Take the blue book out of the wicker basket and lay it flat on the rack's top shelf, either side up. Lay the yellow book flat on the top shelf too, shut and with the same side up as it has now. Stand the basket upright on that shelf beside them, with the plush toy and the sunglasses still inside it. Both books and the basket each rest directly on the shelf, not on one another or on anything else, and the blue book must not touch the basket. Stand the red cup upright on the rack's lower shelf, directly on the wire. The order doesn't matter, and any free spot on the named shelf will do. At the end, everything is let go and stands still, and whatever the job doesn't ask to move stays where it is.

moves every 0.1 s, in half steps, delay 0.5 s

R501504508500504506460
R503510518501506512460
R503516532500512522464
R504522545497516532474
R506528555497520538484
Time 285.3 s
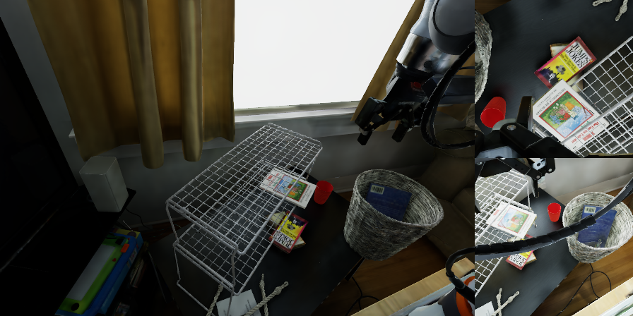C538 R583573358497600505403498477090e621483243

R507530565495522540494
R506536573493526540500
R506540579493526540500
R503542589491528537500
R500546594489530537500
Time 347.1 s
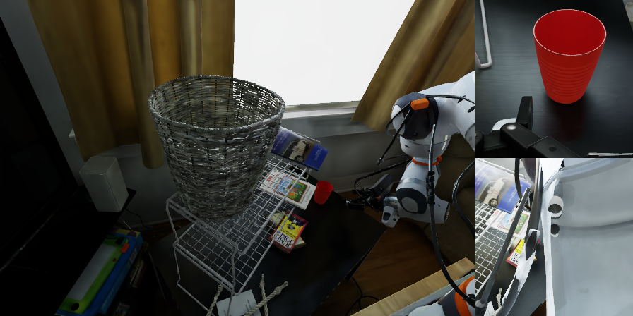C538 R632690432445551566577500564090e619550363

R446508520
R439518531
R443526537
R446536548
R450546552
R458544547
R460546543
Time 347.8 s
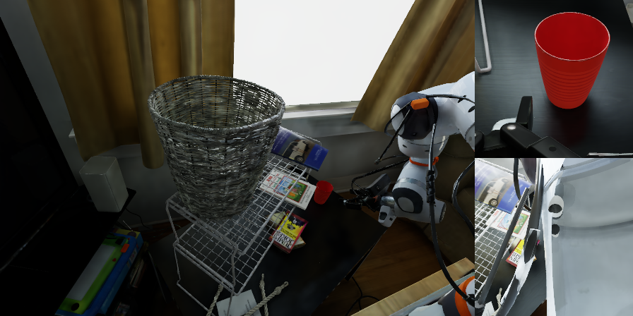C538 R627691435445550567578501563090e618552364

R467542539
R469538536
R473532532
R480524520
R483522517
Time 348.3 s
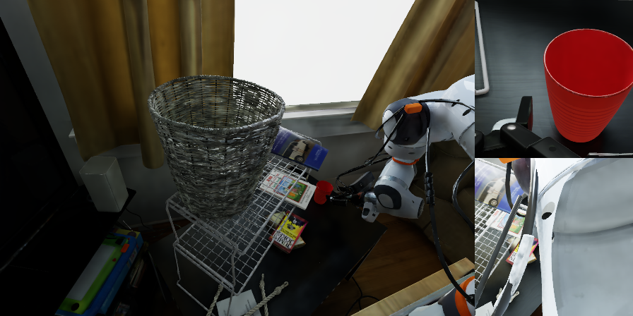C538 R618697444446550567578499563090e615557364

R485520513
R483518513
R481518512
R481518512e500520498
R481518512e500520496
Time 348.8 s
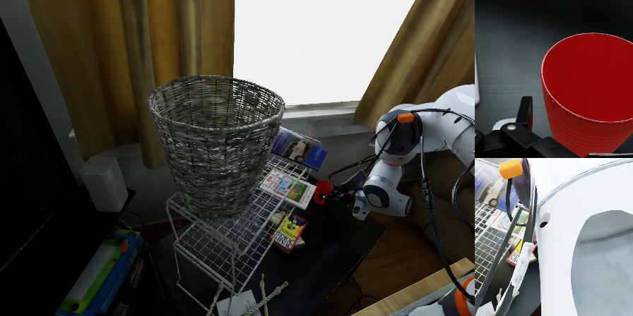C538 R614701449446550567578499563090e614563363

R483516509
R490512505
R496510500
R498508498
R496506496
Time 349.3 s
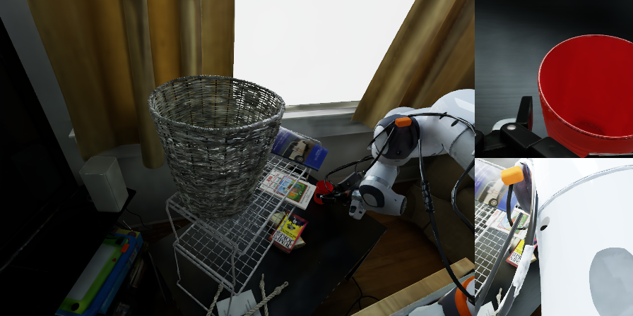C538 R612703452446550568578499563090e613565363

R496504496
R494504496
R494504496
R496502498
hold
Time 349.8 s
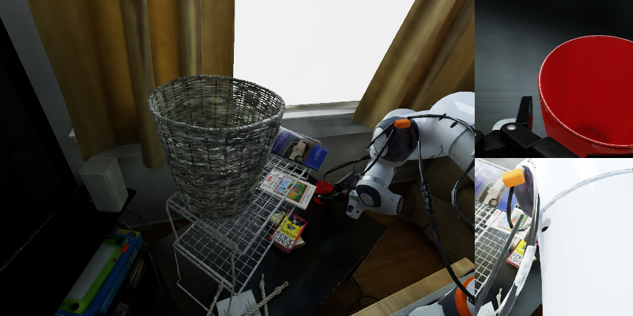C538 R611704453446550568578499562090e613567363

hold
hold
hold
R500500500500500500460
R500500500500500500460
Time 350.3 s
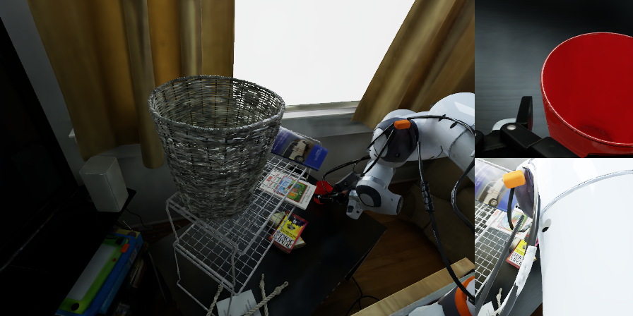C538 R611705452445551567577500564090e613567363

R500500500500500500460
R500500500500500500460
R500500500500500500460
R500500500500500500460
R500500500500500500460
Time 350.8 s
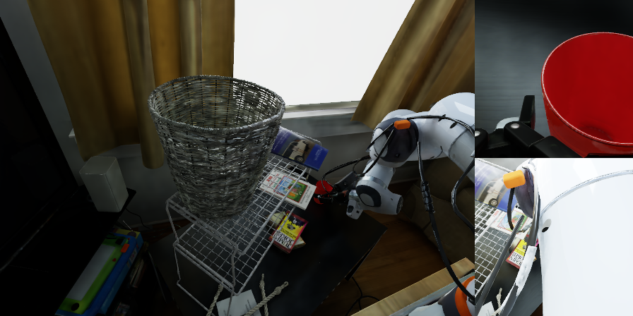C538 R611705452445551567577500564077e613567363

hold
hold
hold
hold
hold
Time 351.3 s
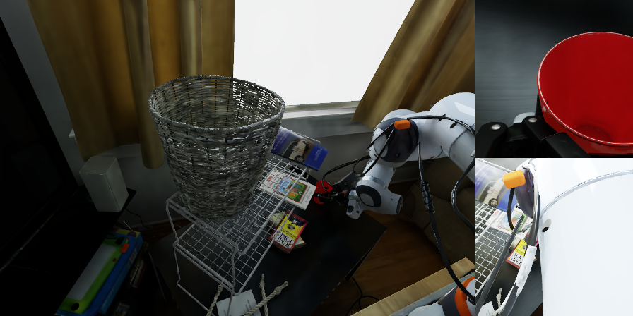C538 R611705453445551567577500564070e613566363

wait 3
R500484500
R500470500
R499454482500498500490
R497440464498494502490
R493430435498492502490
R489424415498490502490
R491430419500492502490
R487432411502490502490e504404500
R484430404504490500490e504404498
R482432402504490500490
R478428400506490502490
R474424398506490502490
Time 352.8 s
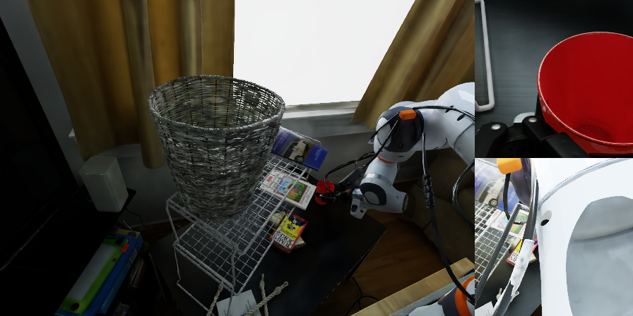C538 R610699446443552563575502566070e613559364

R473422395506488502490
R479432420506492500490
R478430422506492500490
R475428418506492500490
R470426407506490500490
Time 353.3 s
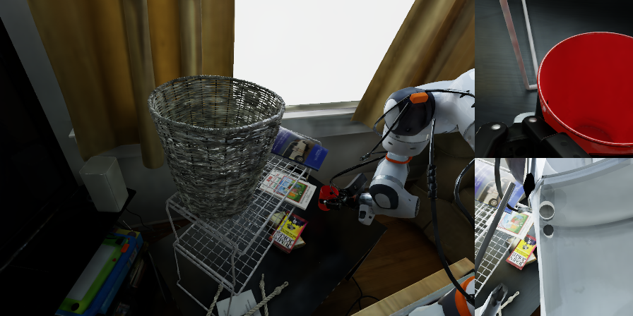C538 R607694431439553559571503571070e614548364

R474434422506492500490
R470432421506492500490
R465428419506490500490
R459424412506490500490
R466432429506492500490e494430479
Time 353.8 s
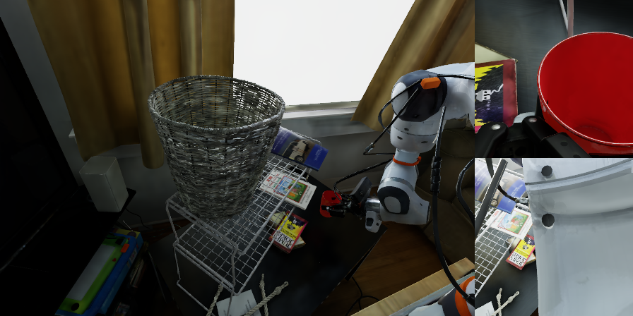C538 R604688417436553555566503575070e613540363

R462428429508492501490e492428477
R456426428508490501490
R446422419508490501490
R455430434508492501490
R449428436506492500490
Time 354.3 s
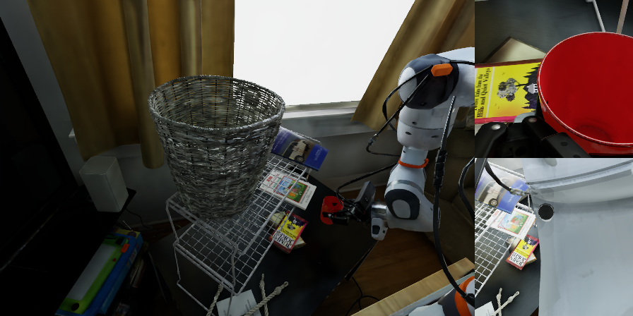C538 R598683403433553551562504578070e613532361

R445426433508490501490
R438422429508490501490
R451430440508492501490
R447430441506492500490
R443428441508492501490
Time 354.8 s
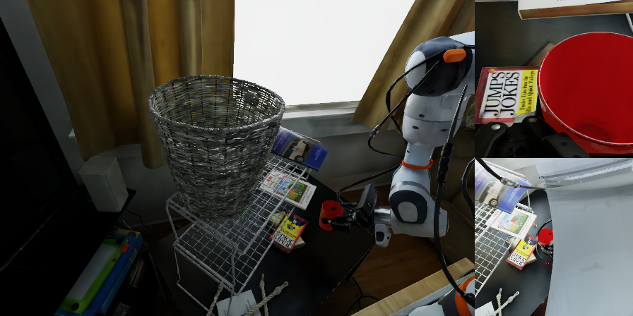C538 R592677392430553548558503581070e611525359

R435426434508490501490
R448434446508494499490
R444434447506494498490
R440434449506494498490
R434434446508494499490
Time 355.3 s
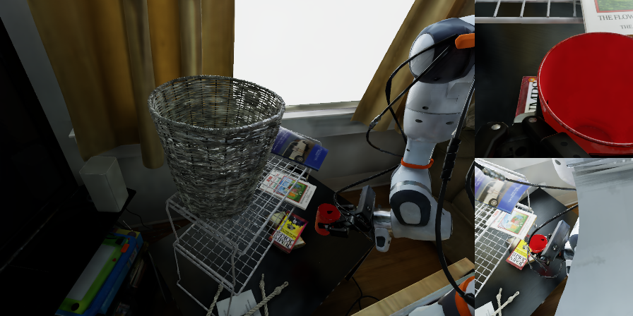C538 R583670382427553543553503585070e608518356

R426434446508494497490
R422436447506494495490
R430442454506494495490
R425446464506494495490e470440449
R422450471506496495490
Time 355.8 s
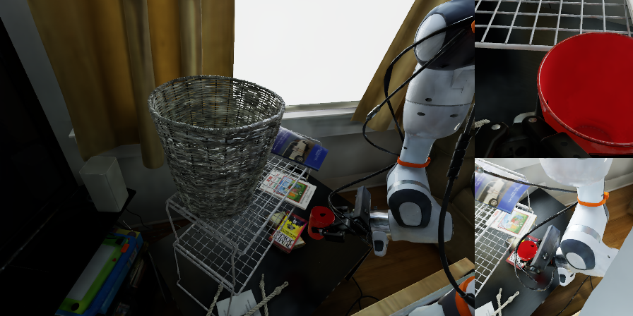C538 R571663373423551538546504588070e604511352

R439458481506498495490
R438470497506500495490
R437480513504502494490
R442488517504502494490
R444492521504502496490
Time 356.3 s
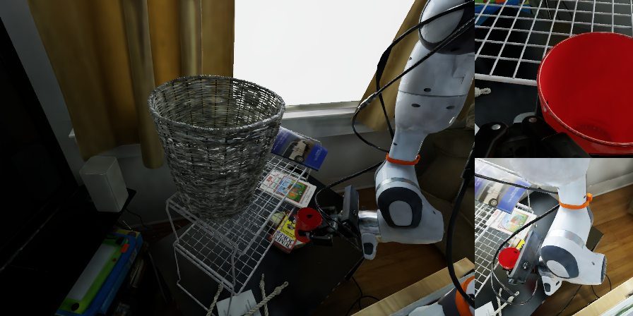C538 R556657366420550534541503591070e598506347

R450494522
R458496523
R468498517
R475502514
R479506510
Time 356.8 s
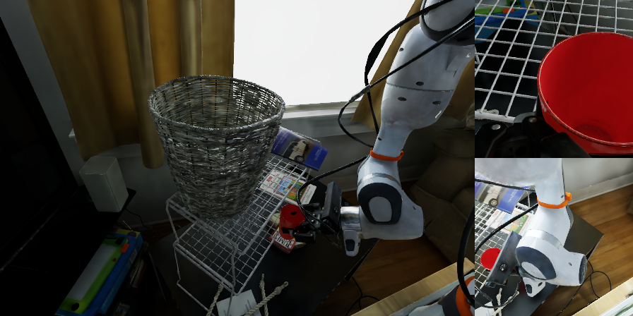C538 R543655367420550534540501592070e593503345

R483508507
R484508505
R486508503
R490512503
R492516501
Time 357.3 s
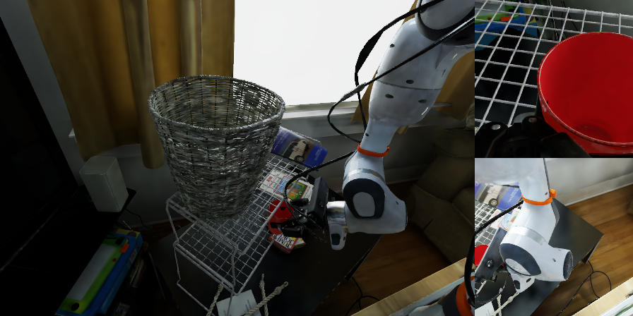C538 R536655371420549534540500592070e590503344

R496514502
R498512500
R500508498
R500504498
hold
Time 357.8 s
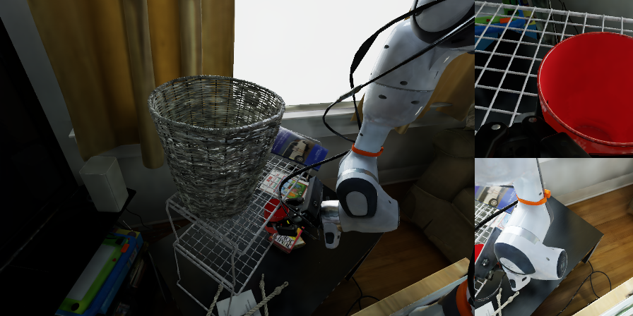C538 R533656372420549534540500592070e589505345

hold
hold
R502498496
R504498496
R506498497
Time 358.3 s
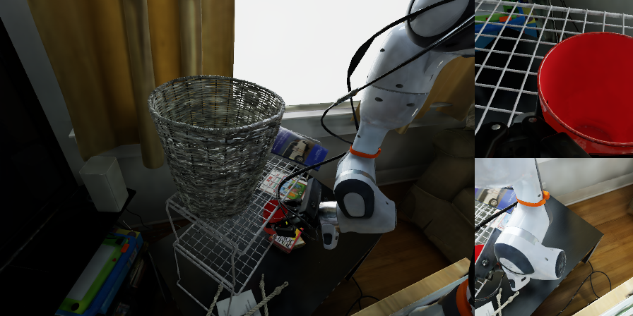C538 R533657373420549535540501591070e588506345

R506498497
R506498497
R506498497500500498521
R506498497500498498521
R504498498500498498521
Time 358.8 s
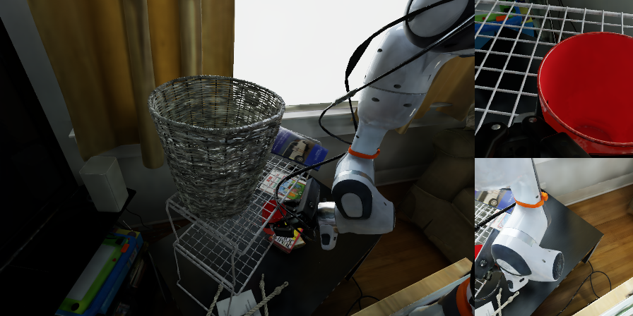C538 R532658373421550536542501591070e587506345

R502494502502500500513
R498492504
R498492504
R498494504
R498496502
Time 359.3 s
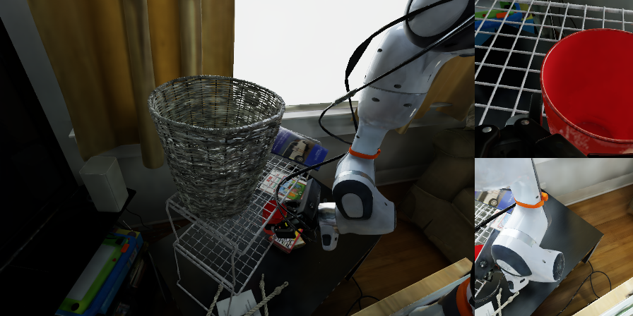C538 R533658372422551535541501591087e587506345

hold
hold
hold
hold
hold
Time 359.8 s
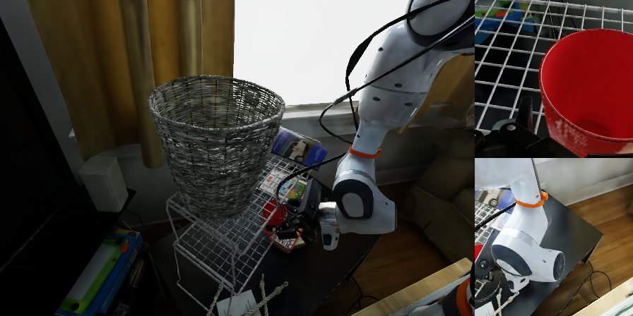C538 R533657372422551536541500591090e587505344

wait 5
R523502490
R546502480
R571498470
R587494463
R585490463
